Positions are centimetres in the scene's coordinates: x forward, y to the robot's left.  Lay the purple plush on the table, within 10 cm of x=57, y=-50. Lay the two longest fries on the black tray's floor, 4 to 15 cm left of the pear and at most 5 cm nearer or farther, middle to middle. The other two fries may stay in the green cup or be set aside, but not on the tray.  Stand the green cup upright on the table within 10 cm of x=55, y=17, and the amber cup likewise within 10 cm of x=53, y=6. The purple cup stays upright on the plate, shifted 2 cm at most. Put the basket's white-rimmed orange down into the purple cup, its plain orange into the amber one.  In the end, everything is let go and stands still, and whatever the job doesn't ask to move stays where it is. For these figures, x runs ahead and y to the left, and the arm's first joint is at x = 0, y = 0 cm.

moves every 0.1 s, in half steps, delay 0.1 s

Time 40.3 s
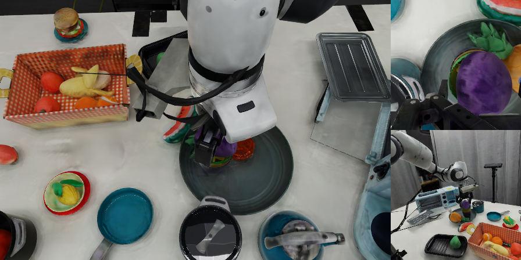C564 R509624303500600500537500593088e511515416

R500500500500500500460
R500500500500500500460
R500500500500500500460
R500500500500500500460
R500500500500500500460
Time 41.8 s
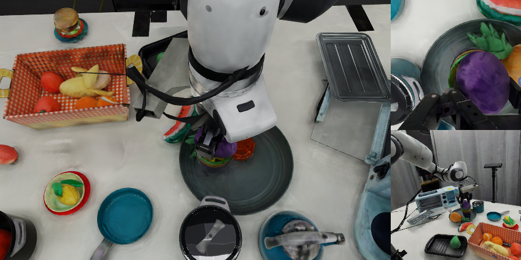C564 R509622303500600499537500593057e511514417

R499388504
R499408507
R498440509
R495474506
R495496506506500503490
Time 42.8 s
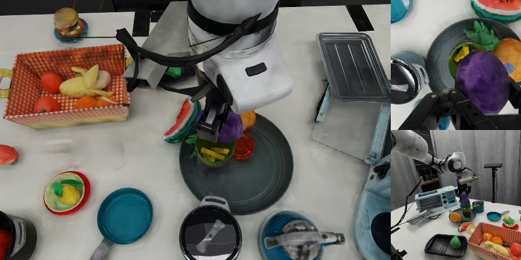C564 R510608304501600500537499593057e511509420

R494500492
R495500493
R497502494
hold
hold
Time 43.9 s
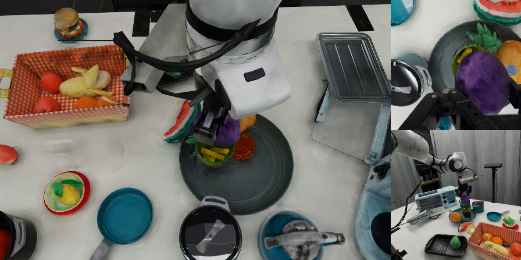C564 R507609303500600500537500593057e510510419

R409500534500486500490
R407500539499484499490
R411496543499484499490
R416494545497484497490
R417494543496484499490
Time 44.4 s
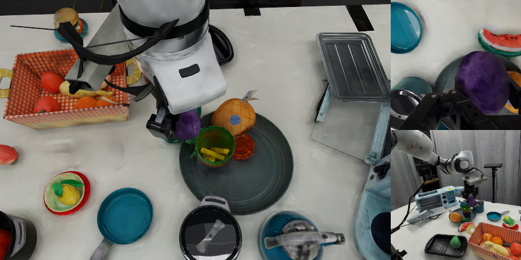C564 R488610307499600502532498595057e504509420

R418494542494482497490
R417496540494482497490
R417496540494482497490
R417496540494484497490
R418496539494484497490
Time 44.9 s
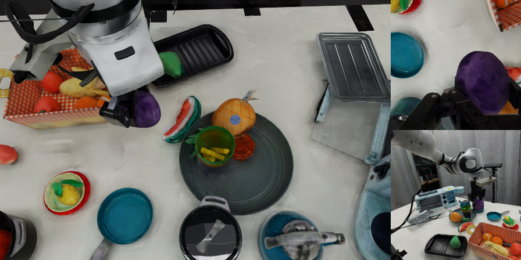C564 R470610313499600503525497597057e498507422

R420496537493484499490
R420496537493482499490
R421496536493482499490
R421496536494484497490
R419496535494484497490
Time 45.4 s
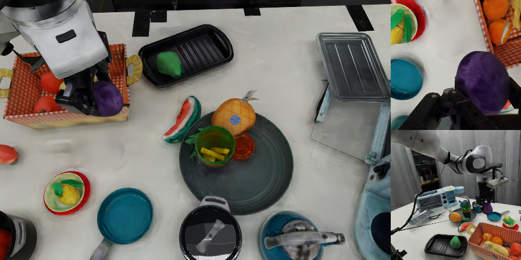C564 R453610319499600503518497598057e492506424

R419498535494484497490
R418498533494484497490
R418498530494484497490
R418500528494482497490
R418500525493482499490
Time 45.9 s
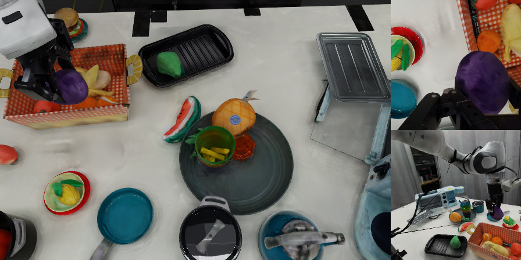C564 R436610325499600503511497599057e485506426

R417500522493484499490
R416502518494484497490
R413504515494484497490
R411506514494484497490
R413508515496484496490
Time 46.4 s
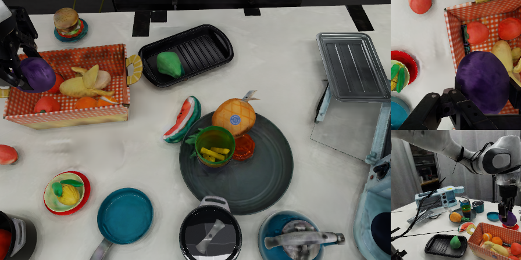C564 R418609331499600502504498600057e479508428

R416506515496484496490
R416506515496482496490
R444504505496486496490
R451504504497488494490
R458504502497488494490
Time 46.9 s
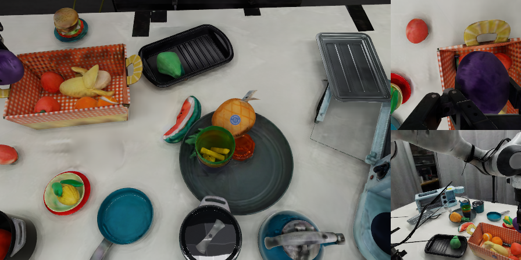C564 R403610336498600502498498600057e473512428

R458502502497488494490
R469502499496490496490
R473502497496490496490
R479504497496490496490
R481502497497490494490
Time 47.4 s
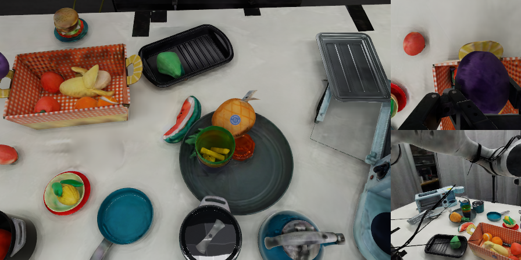C564 R395610338498600502495498600057e469515428

R481502497497492494490
R481502497496492496490
R484502496496492496490
R487504496496492496490
R487502496497492494490
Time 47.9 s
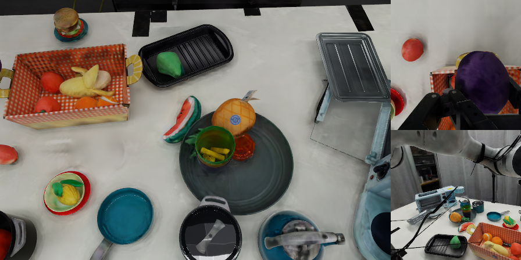C564 R391610339498600502493498600057e467517428

R491502495497494494490
R495502493496494496490
R501502490494494495490
R505502491494494495490
R505502491494494495490
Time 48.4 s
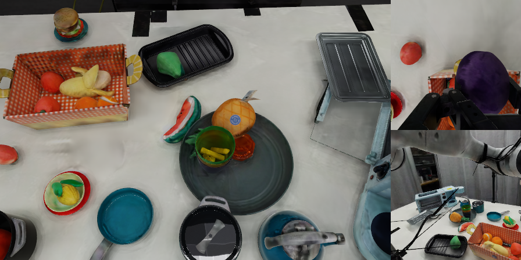C564 R390611339498600502492498600057e466518428

R507502490494494495490
R507502490496496496490
R505500491
R503500494
hold
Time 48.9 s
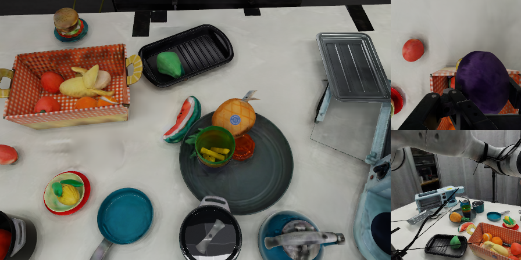C564 R390611338500600501490499599057e466518428

hold
hold
hold
R475502507
R448504515
R426506522
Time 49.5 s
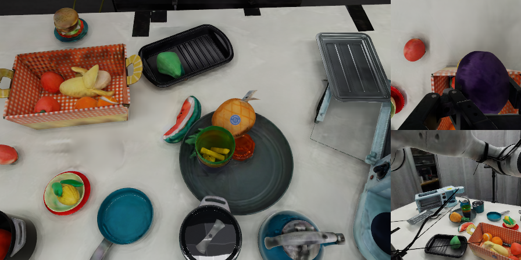C564 R388611339500600500490500599057e464520428

R413510526
R416522523
R421534518
R440556510
R455572502
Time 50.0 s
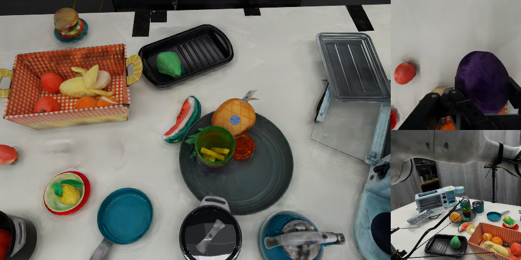C564 R373614345500600500490500600057e457529429

R476586497
R488590492
R495590490
R494582486
R492560488
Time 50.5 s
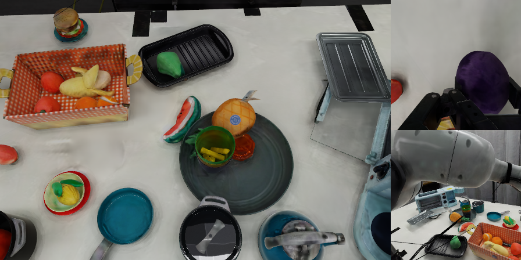C564 R371631346502600502490499599057e454541428

R491550489
R491542489
R491538489
R491530489
R491528489
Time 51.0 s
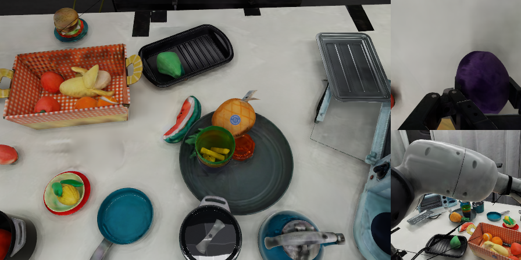C564 R371640345502600502490499599057e453546427

R493524490
R493522490
R493520490
R493520490
R493520490
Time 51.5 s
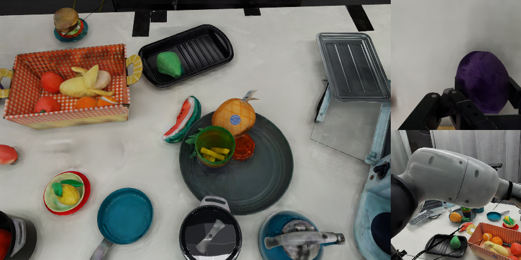C564 R371644345502600502490499599057e453549427

R493518490
R494512489
R494506489
R494502489497500503531
R494500492497500503531
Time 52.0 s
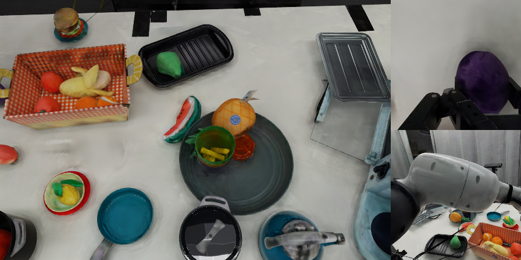C564 R371646345502600501490499599057e453551427

R494500492497500503531
R495502493497500503524
R498502496499500501515
R499502499499500501507
hold
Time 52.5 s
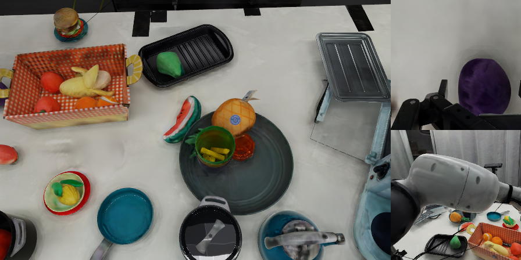C564 R370646344500600500489500599088e452552427

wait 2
R503500503
R503500503
R503500503
R503500503
R503498503
R503498503
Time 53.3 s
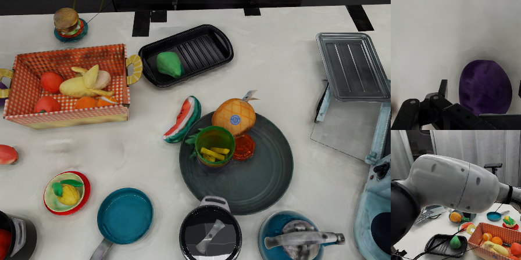C564 R370647344500600500490500599088e452552427

R503496503
R503494503
R501494501
R503494500
R503496500
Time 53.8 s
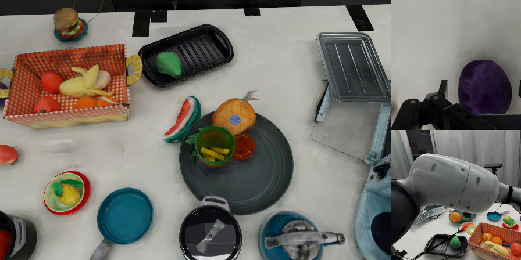C564 R370647344500600499490501599088e453551427

hold
hold
hold
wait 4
R499472501
R499444501
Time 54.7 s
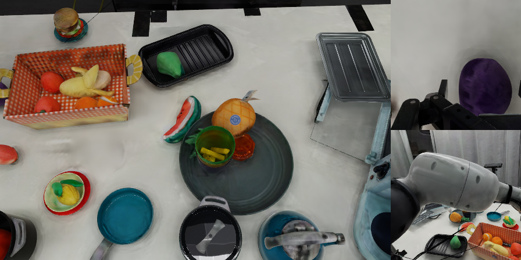C564 R370646344500600499490501599088e453549427

R500416503
R503400506
R510396509
R515398511
R533410508505502494500
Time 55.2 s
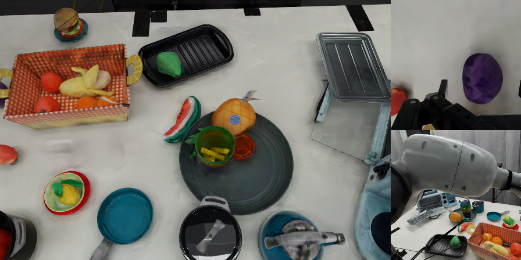C564 R369629342499600498490502599088e454542427

R547418505504504493500
R569440498502512486500
R587458493499518480500
R599478493499522477500
R602492493499522477500
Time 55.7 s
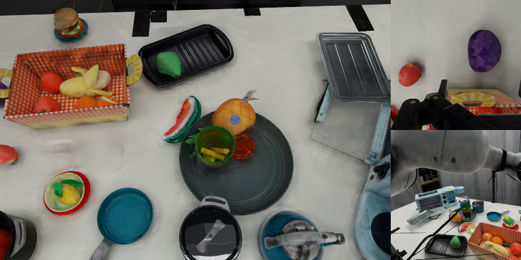C564 R380618340506600496494504600088e457531428

R603498494499522477500
R603500491498522479500
R600500489496522480500
R597500486496522483500
R593500485495522485500
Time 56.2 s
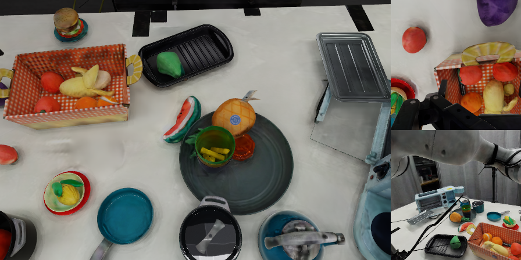C564 R399618337520598493505506600088e461522429

R591500483495522485500
R591500483495524485500
R588500483495524485500
R588498483495524485500
R587498482495524485500
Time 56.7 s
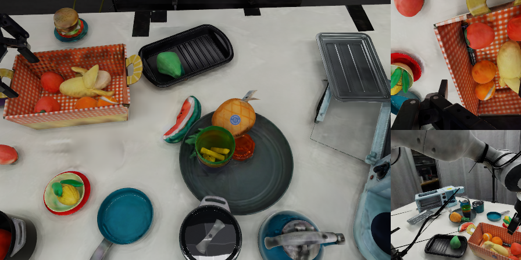C564 R418619333531594488517507598088e466515431

R587498482495524485500
R586498481495522485500
R586498481495522485500
R584498479495522485500
R583498478495524485500
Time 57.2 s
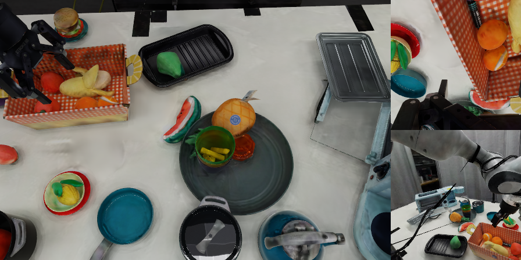C564 R436619329540589481528508596088e469510432

R583498478495524485500
R583498478495524485500
R581498477494522486500
R581498477494522486500
R581496474495522485500
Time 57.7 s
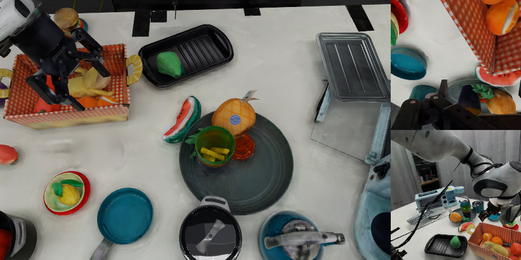C564 R454620325548583473539507592088e473506433

R581496474495524485500
R579496472495524485500
R579496472497524486500
R579496472497522486500
R579494472495522485500
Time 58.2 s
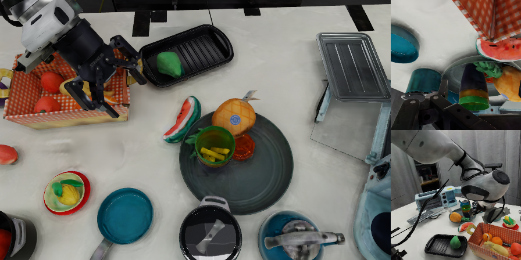C564 R473621321554576465550504587088e476503434

R578494471495522485500
R576496467495522485500
R573498464495520485500
R566502460494516489500
R555506458493512493500
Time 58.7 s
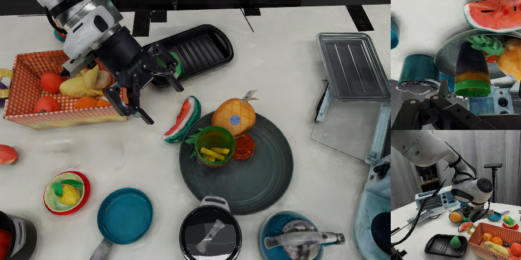C564 R490621317558569457560499580088e479503433

R542508457494510497500
R522508461496506499500
R512510460496504499500
R507512457
R504512455494504500500
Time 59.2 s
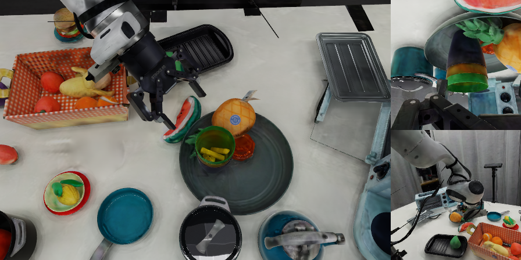C564 R498622315559568456562498579088e481503432

R504510452494504500500
R503508449494504500500
R502508448494504500500
R502508448494504500500
R502508448494504500500
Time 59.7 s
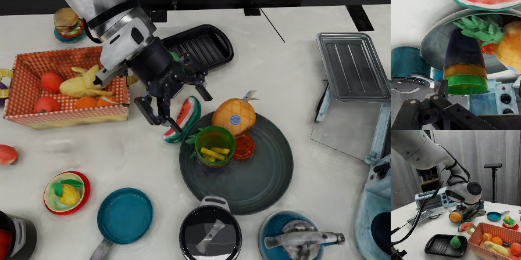C564 R502624314558568456562498579088e481504430

R496506451496504499500
R491502454496504499500
R488502457496506499500
R486500460496506499500
R486500460496506499500
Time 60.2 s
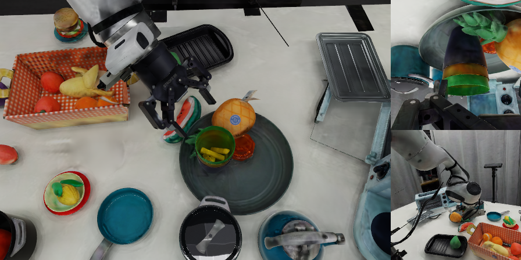C564 R503625313558568456562499579088e481505429

R487500461496504499500
R488500462
R492500471
R495498482
R498498490
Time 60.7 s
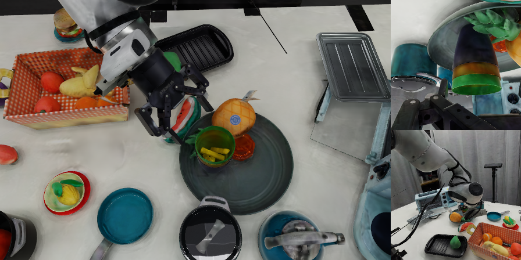C564 R501625308558567453563500578088e481508427

hold
R500496503
R500498506
R500498506
R499498507
R499498507
R499498507
R499498507
R500498508
R499498507
R499498507
R499498507
R500498506
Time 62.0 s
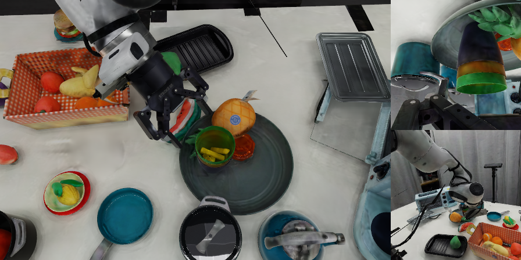C564 R501625307558566453563500578088e480508427

R500500506
R500500506
R499500504
hold
hold
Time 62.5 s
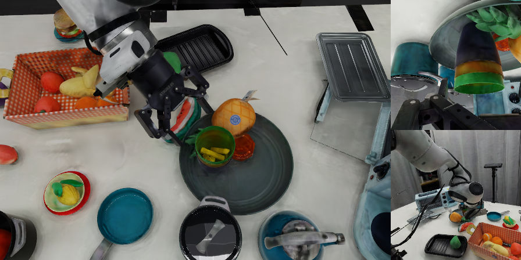C564 R501625308558567453563500578088e481508427

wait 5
R514506488
R527512476
R538516467
R543518458
R532518459
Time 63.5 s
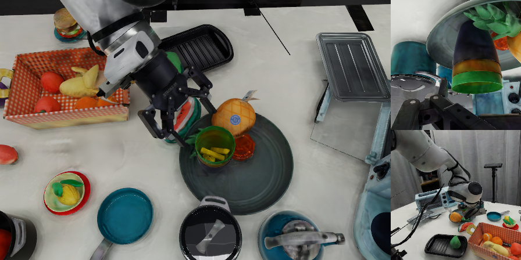C564 R505625307558567454562499578088e482508426

R528518458
R522518458
R519516458
R515516463
R514514464
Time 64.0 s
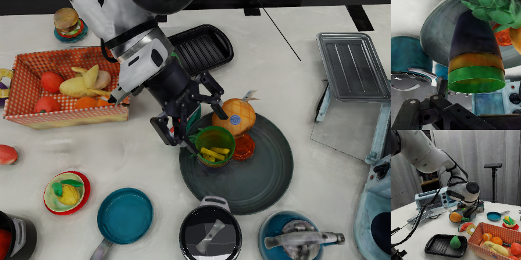C564 R509626304558568454562500578088e484510424

R515514465
R517514464
R520514464
R517514467
R513514468
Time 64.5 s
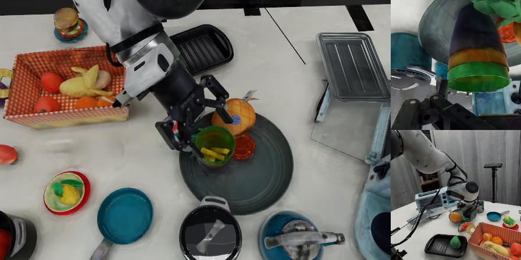C564 R512626302558567454562500578088e484511423

R507512471
R505512474
R503512476
R503514476
R503512479
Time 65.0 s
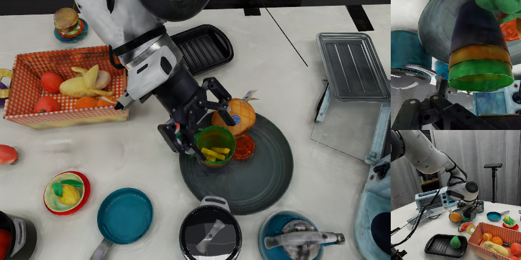C564 R512626301558567454563500578088e485512422

R504510484
R502506491
hold
hold
R500494503
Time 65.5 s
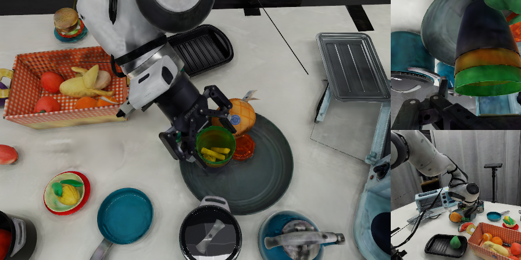C564 R512628298558567453563500578088e485514421

R500496503
R500496506
R500496506
R500496506
R500496506
R499496504
R497498506
R497498506
R497498506
R497498506
R500498506
R500498506
R500500506
R502500504
hold
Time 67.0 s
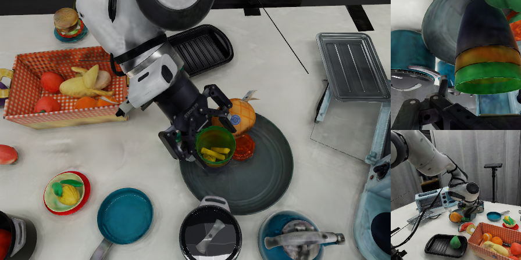C564 R512627299558567453563500578088e485514421

hold
hold
R500500500500502500460
R500500500500502500460
R500500500500502500460
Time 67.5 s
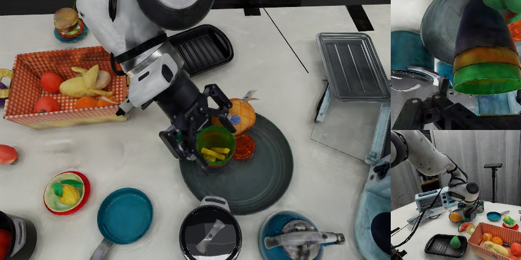C564 R512628299558567453563500578077e485514421

R500500497500502500460
R500500497500500500460
R500500497500500500460
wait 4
R500480500
R500458503
R500432506
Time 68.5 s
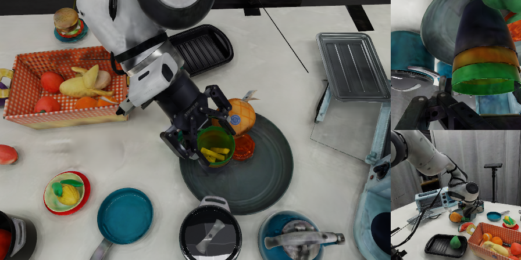C564 R512626298557567453564500577077e485512422

R502412510
R505390515
R508374518
R505406521
R502444524504496498490
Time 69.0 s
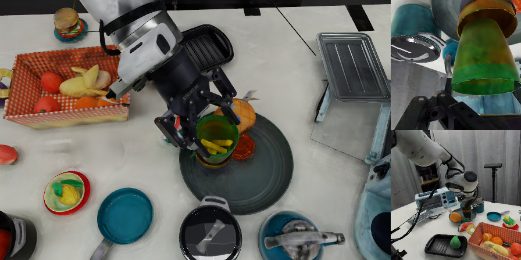C564 R512607297556566451565502576077e488505427

R501482525504496498490
R501504523504494498490
R501510517504494498490
R502506513503494497490
R500500508
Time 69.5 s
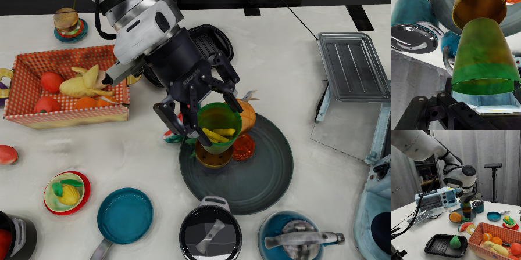C564 R512605299557567452564500577077e489501430

R502498504
hold
R501496499
R500496497
R500496497
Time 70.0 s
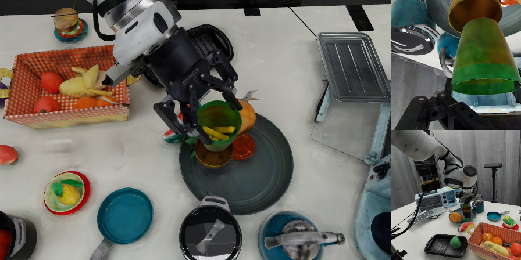C564 R513605300558567453563500577077e489501430

hold
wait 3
R512506522507506507490
R525510547515512514490
R536512571522518520490
R541512586527522524490
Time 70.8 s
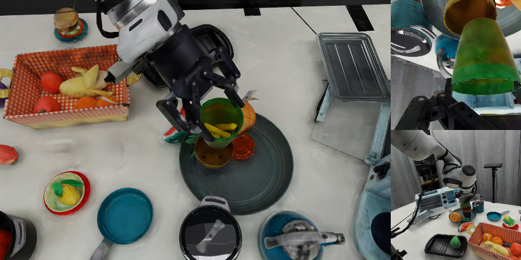C564 R515606303555570456564498577077e492499432

R544510594527524527490
R540508599527526527490
R534510599525528529490
R531510599525528529490
R531510596524528527490
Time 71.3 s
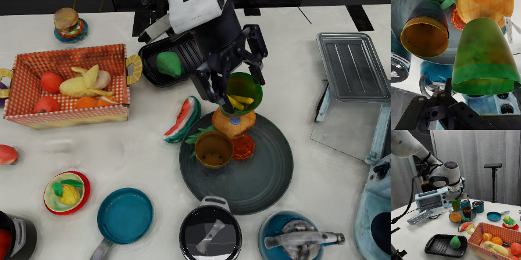C564 R524609319539585465573495569077e502491439

R532508595524528527490
R534508593522528526490
R536510590522528526490
R539514585521526525490
R542520582521526525490
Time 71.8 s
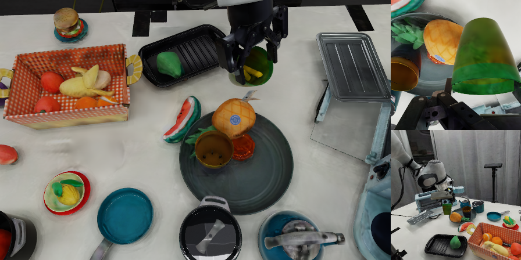C564 R531612336520595477582497558077e511486447

R543526577525528520490
R541528573530530517490
R541530565536532514490
R541534559537534513490
R544538546539534514490
